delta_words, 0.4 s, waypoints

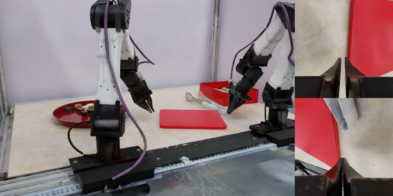R 330 327 1045, -54 84 3, 83 54 -8, 0. L 14 323 1048, 44 76 48, 86 -51 0, 7. Camera 367, 0 26 97, 100 0 0

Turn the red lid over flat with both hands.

R left 6 up 3 away 1 tipaway 1 ccw 2 tipleft 2 L right 6 up 3 away 4 tipaway 2 cw 1 tipright 1 close 1
